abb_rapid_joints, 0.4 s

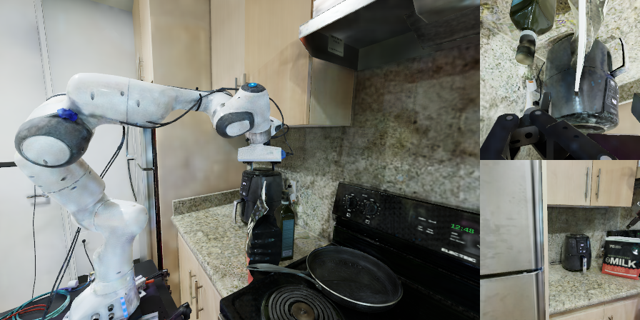R joints 36 -36 -56 -119 4 121 -63, 507 -190 412, 50 37 -78, -62 78 -2, 81. Camera -43 -743 558, 61 78 -14, 79 -62 0
MoveAbsJ [35.9,-35.6,-55.7,-119.4,3.9,121.1,-63.0], vmax, fine, tool0;
g_MoveTo 81.1;

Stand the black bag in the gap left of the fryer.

MoveAbsJ [37.3,-32.4,-58.8,-116.3,1.6,114.6,-66.5], vmax, fine, tool0;
g_MoveTo 87.5;
